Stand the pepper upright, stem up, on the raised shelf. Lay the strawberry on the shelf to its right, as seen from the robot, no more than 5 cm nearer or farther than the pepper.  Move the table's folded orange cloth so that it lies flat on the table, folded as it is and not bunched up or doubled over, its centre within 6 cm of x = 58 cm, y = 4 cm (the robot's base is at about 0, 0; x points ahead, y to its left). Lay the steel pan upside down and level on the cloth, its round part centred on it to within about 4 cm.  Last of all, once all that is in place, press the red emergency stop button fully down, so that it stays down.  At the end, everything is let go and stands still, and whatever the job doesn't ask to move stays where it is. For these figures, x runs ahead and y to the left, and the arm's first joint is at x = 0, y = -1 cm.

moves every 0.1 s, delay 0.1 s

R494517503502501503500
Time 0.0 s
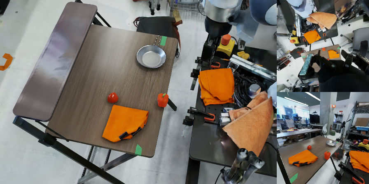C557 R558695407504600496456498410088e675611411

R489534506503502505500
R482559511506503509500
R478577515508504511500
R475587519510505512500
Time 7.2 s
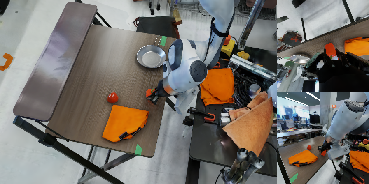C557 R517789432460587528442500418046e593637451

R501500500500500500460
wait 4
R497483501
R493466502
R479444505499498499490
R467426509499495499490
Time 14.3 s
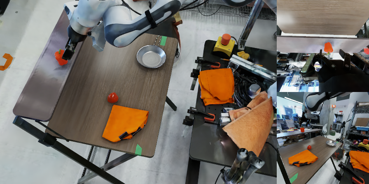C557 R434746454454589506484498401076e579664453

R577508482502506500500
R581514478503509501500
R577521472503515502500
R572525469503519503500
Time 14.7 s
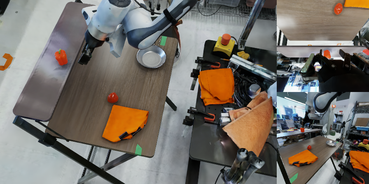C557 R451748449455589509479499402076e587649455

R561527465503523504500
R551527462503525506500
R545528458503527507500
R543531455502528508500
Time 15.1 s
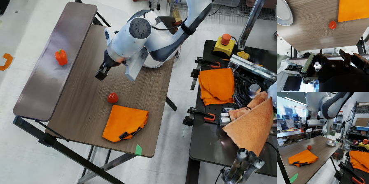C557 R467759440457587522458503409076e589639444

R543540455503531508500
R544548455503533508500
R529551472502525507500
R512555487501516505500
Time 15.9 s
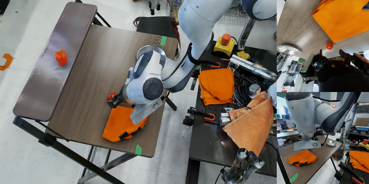C557 R483781426464582545425503434076e581644426

R495506493498499502500
R497507493498499502500
R498508492
R499507493
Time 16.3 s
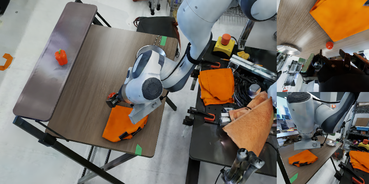C557 R482781426463582545424502435076e581645427

R499505495
R499502498
hold
R499498501
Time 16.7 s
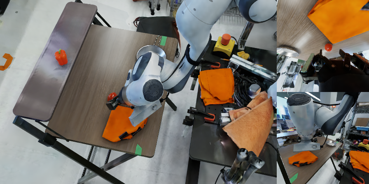C557 R481783425462582543425500434076e580646427

R500498501
hold
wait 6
R495513508
R488526516
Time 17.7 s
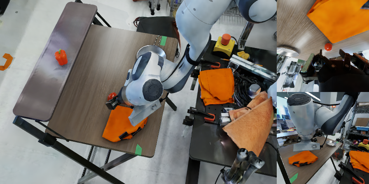C557 R481783425462582543425500434076e580646427

R484535520
R481540519
R484532512
R487521505
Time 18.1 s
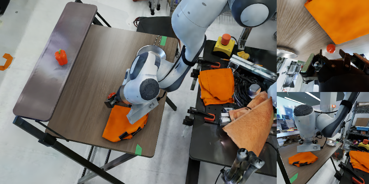C557 R479790431463582544425501434076e577651428

R490511500
R493504499
R494502499
R496503499
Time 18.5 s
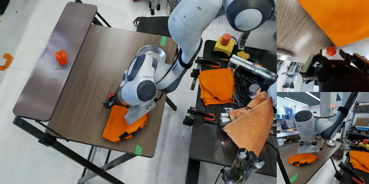C557 R477793432463582544424501434076e575655428

R497503499
R499504499
R500503499
hold
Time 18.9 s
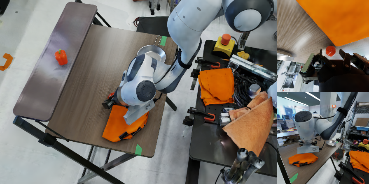C557 R476793432462582544425500434076e575656428

hold
hold
hold
hold
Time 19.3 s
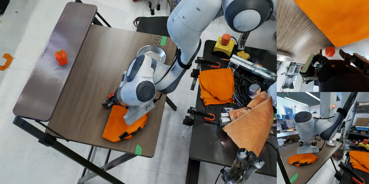C557 R476794431462582543425500434076e575656428

hold
hold
hold
hold
R501499500500500500460
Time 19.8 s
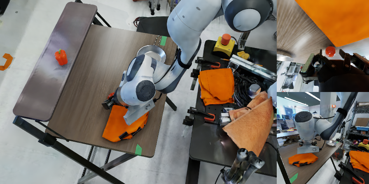C557 R476794431462582543425500434076e575656429

R501500500500500500460
R501500500500500500460
R501500500500500500460
R501500500500500500460
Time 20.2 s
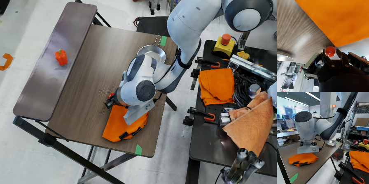C557 R476794431462582543425500434049e575656429

R501500500500500500460
R501500500500500500462
R501500500500500500462
R501500500500500500462
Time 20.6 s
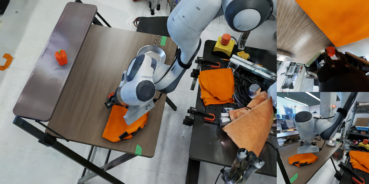C557 R476794431462582543425500434038e575656429

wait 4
R498484502
R495468503
R489445513500496500490
R486427521500494499490
R485423538499489499490
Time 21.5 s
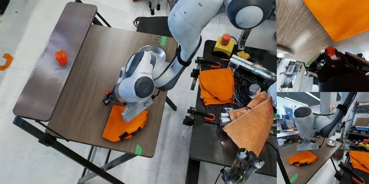C557 R473787433461581543427500432038e577653430

R487426550499485498490
R489437561499481498490
R489447567499479497490
R489455566498478497490
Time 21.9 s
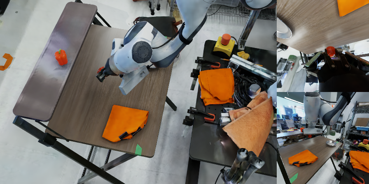C557 R466765448454581536438500421038e584643438

R487459562498478497490
R480463556499479498490
R472465552499480499490
R457474545499484500490
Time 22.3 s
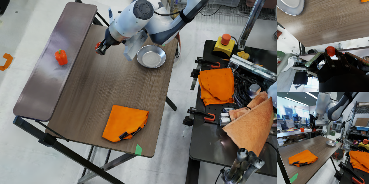C557 R463753469450583525457501410038e591642452

R445484540498487501490
R438498531498492500490
R435507523498496500490
R438513517
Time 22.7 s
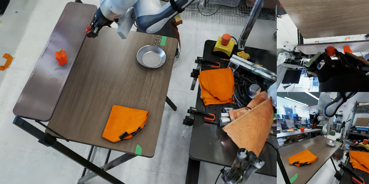C557 R452745481447583518469501405038e591649461

R441515515
R450522513
R458527512
R471533509
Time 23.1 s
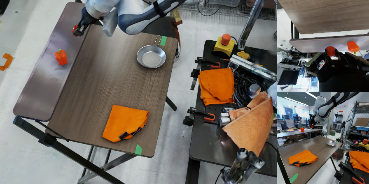C557 R438749485447583517471501404038e584663461

R481535507
R488532505
R491526505
R492515505
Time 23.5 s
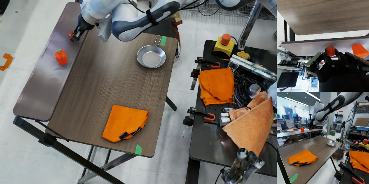C557 R434758485447583516471500404038e579674460

R492507504
R492502504
R494501503
R495502503
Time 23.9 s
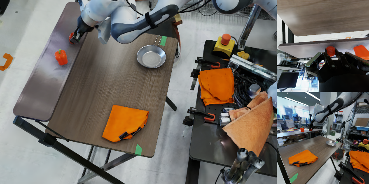C557 R434761486447583516471499404038e579678459

R495502502
R496502502
R497502501
hold
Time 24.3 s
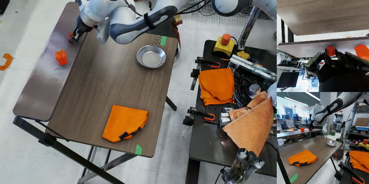C557 R432761486447583516470499405038e578679458

hold
R502501501
R502501501
R502501500
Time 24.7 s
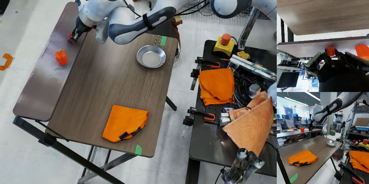C557 R432761487447583517470500405038e577680457

R502501500
R502501500
R502501500
R502501500
R502501500
R502501500500500499525
R502501500500500499525
R502501500500500499525
R501500499500500500518
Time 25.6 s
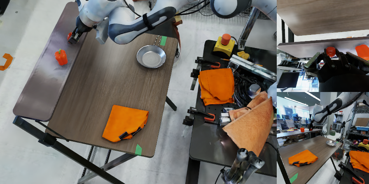C557 R432762487448584517470500405048e577680457

R499498499500499501509
R499498498
R499498498
R499498498
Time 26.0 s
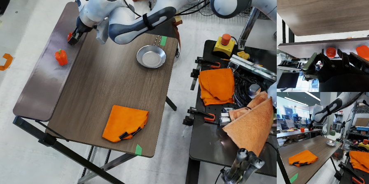C557 R433762487448584517470501405062e577680457

R499497498
R499497499
R499498499
hold
R509489497
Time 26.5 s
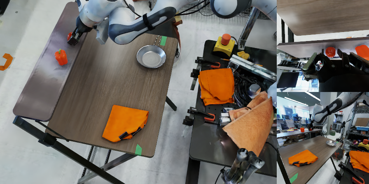C557 R432762487447583517470500405062e578679458

R518480495
R531473492
R542468491
R553472488500502498500
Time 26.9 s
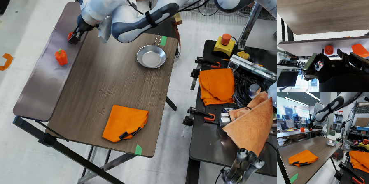C557 R434757485445582515472498404062e580673459

R562478486501502497500
R571489480501502496500
R577496475501502495500
R578505461500502492500
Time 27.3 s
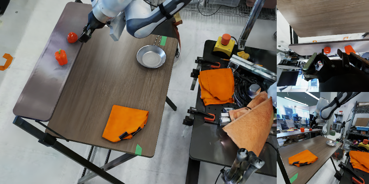C557 R447752480446583514472498404062e587656461

R576511449499502489500
R565517436498501485500
R553521428497500483500
R542525424497500481500
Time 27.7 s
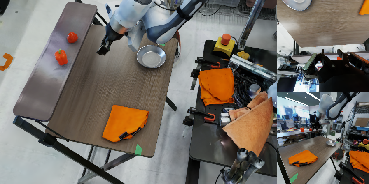C557 R467757466455588511473498404062e593643457

R534527422497501480500
R529528422497501480500
R526529423497501480500
R524530424496500480500
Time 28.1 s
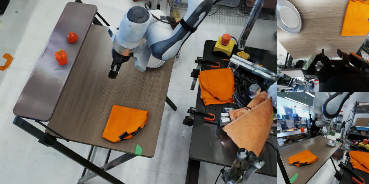C557 R479767442474596506474499403062e591640451

R522532424495500480500
R518539427495500483500
R514544430496500485500
R507547442498501490500
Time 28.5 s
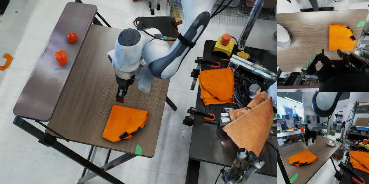C557 R489776420493600501476500403062e586643445

R503547453499502494500
R496533472500503497500
R490519488501503499500
R485507498
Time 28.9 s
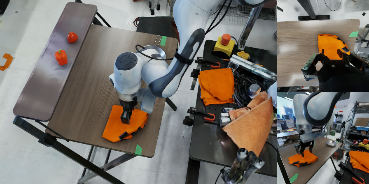C557 R495789405501600498477499403062e580650441

R484501502502502502500
R485500501502502501500
R487500499
R490501498
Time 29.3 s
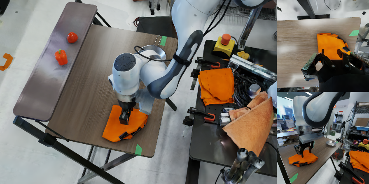C557 R493789406501600498475498403062e579652441

R494503498
R497503499
R499502501
R500501502
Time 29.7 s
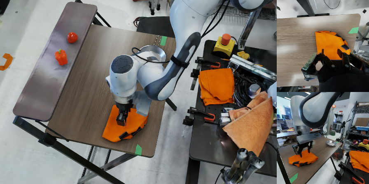C557 R491790405500600499474500403062e578653440

R501499502
R501499502
R502498501
R502498500
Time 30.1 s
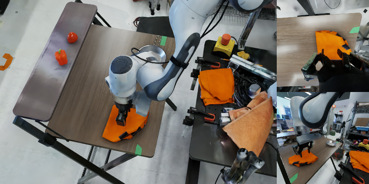C557 R491790405501600500474500403062e578654440

R502498500
R502498500
R502498500
R502498500
R502506500
R502514500
R502522500
R501528499
R498524497
R495517496
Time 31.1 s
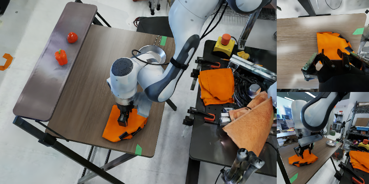C557 R493794406502600501475501403062e577655440

R497509508
R502507520
R507506534
R514505546
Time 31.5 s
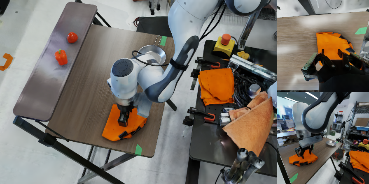C557 R492795408502600501474501403062e577656440

R520505552
R525504553
R527504551
R527503549
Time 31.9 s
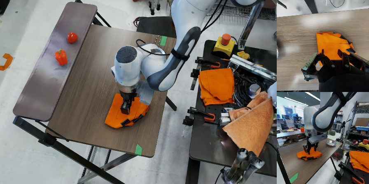C557 R495796423501600501472501404062e580654447

R528503548
R528503547
R528503547
R527503547
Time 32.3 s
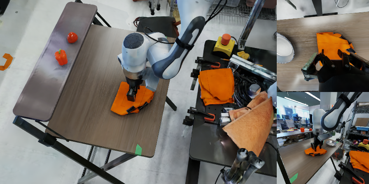C557 R501796438501600501473501404062e584651453

R526503544
R524503541
R518503527
R513503513
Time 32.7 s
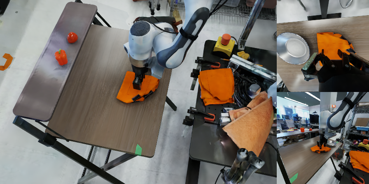C557 R506796452501600501473501404062e589649458

R509491502
R506478497
R505458497
R505441497
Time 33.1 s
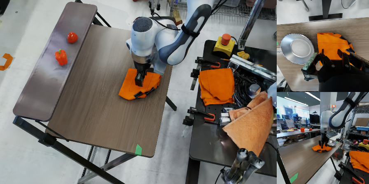C557 R508794455501600501473501404062e591647459

R506437497
R509440498
R511460497
R511478496
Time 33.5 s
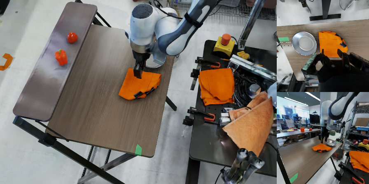C557 R507778455500600501473501404062e596638457

R510492495
R508499494497498500500
R506499495497499500500
R503498496497499500500
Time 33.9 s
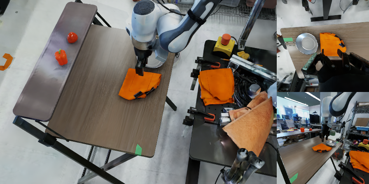C557 R509775455501600502474502404062e599635456

R501497497
R500497498
R500498498
hold
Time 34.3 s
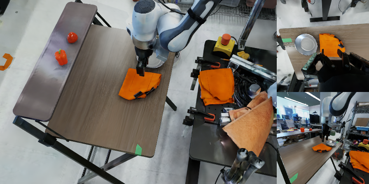C557 R509774454501600500474500403062e599635456

hold
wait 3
R500501504500502500500e500500500
R503503513499507499500e500502502
R508506526498515496500e499504505
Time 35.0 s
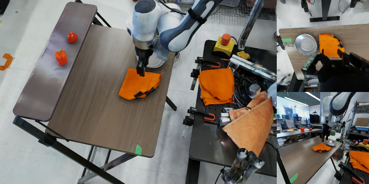C557 R509774454501600499474499404062e600634456

R514510542496524493500e499507508
R518512555495533491500e498510511
R522513563493541488500e496513513
R524514565492546487500e495517516
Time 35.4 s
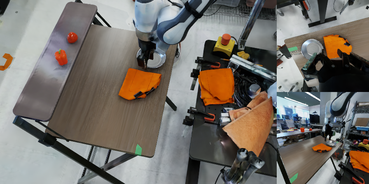C557 R515776465505600493452497413062e601635458

R524514564489550487500e494520518
R522514562487552487500e493523519
R520512560486553488500e492525520
R515510557485552489500e492526520
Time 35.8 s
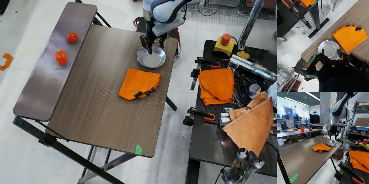C557 R524777485508597478415496447062e602637462

R510506553485549491500e492526520
R505503549485546493500e492526519
R500500545485541495500e493525517
R497498540486536496500e493524515
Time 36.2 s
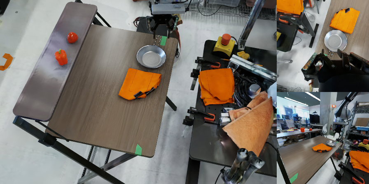C557 R530776502498592462400496496062e602640466

R494498535488530497500e493522513
R493499527490523497500e492520511
R493502517492515497500e492518508
R494506507494509496500e492516506
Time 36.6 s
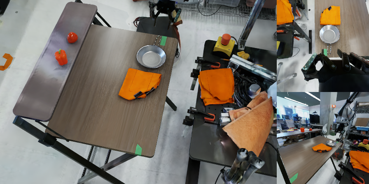C557 R530773513484588455404496527062e603643469

R495509501496504496500
R496510498497502496500
R496510498497501496500
R497509498498501496500
